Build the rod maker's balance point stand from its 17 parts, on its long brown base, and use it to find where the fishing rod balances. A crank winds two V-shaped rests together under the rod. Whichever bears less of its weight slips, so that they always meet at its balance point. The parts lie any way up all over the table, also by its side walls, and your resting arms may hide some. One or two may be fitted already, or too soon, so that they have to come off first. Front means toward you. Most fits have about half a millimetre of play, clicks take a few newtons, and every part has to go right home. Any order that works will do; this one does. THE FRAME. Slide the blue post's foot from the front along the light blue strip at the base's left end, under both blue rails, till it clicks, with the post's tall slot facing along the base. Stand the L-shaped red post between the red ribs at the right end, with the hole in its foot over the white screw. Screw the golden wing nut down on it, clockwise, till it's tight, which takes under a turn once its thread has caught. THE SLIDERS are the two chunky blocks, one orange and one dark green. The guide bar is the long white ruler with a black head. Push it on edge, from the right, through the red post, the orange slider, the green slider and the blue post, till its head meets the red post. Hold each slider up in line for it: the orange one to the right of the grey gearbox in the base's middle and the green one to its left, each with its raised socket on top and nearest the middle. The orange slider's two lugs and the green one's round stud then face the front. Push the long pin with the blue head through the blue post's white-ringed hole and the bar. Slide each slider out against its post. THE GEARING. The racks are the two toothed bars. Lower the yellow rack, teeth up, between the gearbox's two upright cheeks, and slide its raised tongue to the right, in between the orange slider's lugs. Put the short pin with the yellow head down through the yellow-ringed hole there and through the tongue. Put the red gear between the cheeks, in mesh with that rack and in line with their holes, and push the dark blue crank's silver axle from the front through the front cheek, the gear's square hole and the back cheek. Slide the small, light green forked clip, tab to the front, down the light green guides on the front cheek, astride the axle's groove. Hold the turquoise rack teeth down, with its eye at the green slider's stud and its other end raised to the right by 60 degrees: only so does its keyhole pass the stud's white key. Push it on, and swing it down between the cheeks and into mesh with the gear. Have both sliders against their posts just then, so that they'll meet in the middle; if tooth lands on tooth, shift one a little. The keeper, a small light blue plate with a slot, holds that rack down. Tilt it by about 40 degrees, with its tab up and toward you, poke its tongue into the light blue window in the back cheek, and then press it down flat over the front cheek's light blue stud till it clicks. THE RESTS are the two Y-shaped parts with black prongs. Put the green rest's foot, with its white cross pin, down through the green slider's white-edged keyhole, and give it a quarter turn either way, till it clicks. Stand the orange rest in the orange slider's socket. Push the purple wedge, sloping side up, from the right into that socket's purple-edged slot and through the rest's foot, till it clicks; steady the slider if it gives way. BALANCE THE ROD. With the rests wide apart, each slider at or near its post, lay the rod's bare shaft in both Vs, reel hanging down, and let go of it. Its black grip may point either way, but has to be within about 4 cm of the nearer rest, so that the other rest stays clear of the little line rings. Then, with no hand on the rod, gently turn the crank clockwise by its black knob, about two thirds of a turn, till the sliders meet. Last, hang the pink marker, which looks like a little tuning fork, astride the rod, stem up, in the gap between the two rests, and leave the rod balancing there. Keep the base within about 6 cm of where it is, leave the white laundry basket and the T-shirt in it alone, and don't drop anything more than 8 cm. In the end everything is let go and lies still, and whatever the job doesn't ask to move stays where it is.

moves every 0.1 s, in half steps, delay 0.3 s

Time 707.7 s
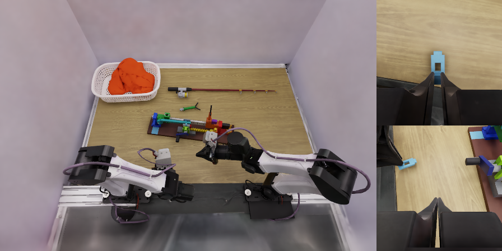C561 R507705333407530519520499598000 L477726314487571569598501518010

R486438591484516453500
R492490592481516450500
R498526583480514451500
R502550575480512455500
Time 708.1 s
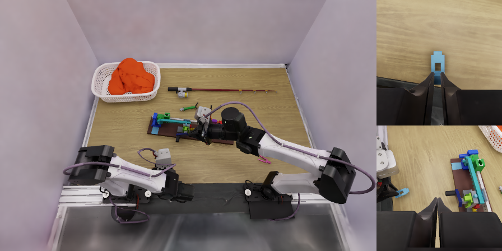C561 R500681347409534525525497597000 L477726314487571569598501518010

R506544547484508464500
R499544547490506473500
R494546546494506477500
R481552560494506477500
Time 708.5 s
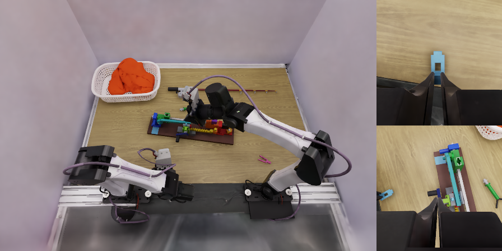C561 R497684361420554527532500595000 L477726314487571569598501518010

R484544550494506482500
R483548544497504485500
R479550539498504487500
R468554548499504488500
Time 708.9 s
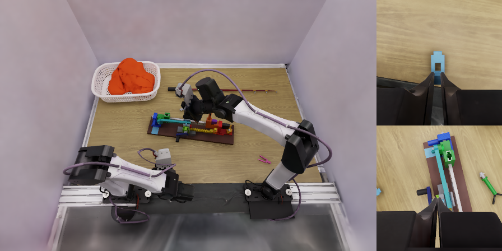C561 R495692368427563526535501594000 L477726314487571569598501518010

R473544541500504490500
R470540534501502492500
R465526527
R458516527
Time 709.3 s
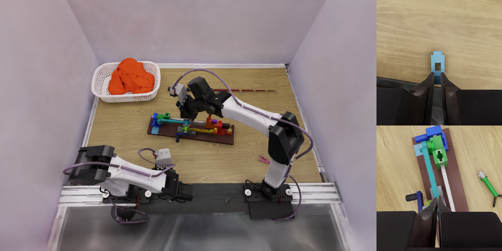C561 R492702373432569525537502593000 L477726314487571569598501518010

R461520525504500499500
R462516519
R466506514
R467498509505500504500
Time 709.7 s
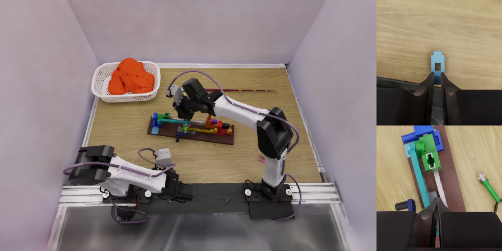C561 R489708377435571526538502592000 L477726314487571569598501518010

R465494506505498504500
R461494503505498504500
R460498502505498504500
R461502501
